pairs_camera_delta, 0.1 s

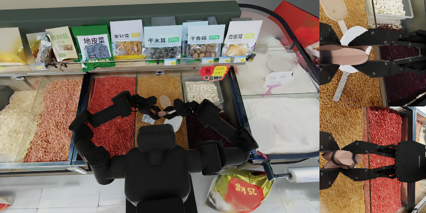R 35 51 1215, -72 23 66, 7 -92 40, 27. L -5 58 1242, 59 37 72, -11 92 -38, 33. Camera 1281, -1 -52 -85

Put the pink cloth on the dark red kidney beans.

R: position x=+0 y=+0 z=-1 rotation rx=+0.0 ry=-0.1 rz=+0.1 grip=-27 | L: position x=+1 y=+0 z=+0 grip=+33
